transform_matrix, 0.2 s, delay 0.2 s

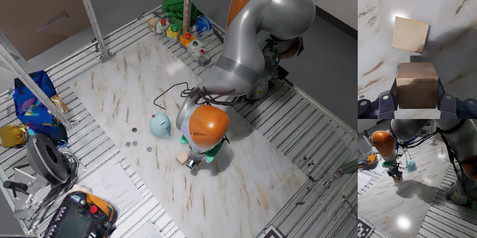R 555 139 83, 0 0 -100, -97 -24 1, 49. Camera 842 320 1121, -31 -33 -89, -76 65 2
matrix: 0.244 -0.970 -0.004 0.555 -0.970 -0.244 -0.003 0.139 0.002 0.005 -1.000 0.083; gripper: 0.049

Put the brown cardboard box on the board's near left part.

matrix: 0.333 -0.943 -0.001 0.498 -0.943 -0.333 -0.003 0.177 0.002 0.002 -1.000 0.068; gripper: 0.009
